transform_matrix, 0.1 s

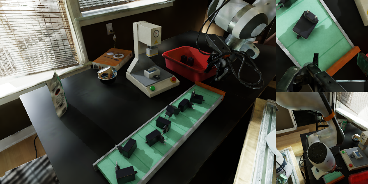R 326 -211 135, 36 6 -93, 68 -70 21, 69. Camera 191 502 535, 51 -63 -59, -80 -60 -4
matrix: 0.639 0.683 0.356 0.326 0.712 -0.699 0.063 -0.211 0.292 0.213 -0.933 0.135; gripper: 0.069

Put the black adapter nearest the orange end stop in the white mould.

matrix: 0.798 0.417 0.436 0.322 0.421 -0.902 0.092 -0.167 0.432 0.111 -0.895 0.123
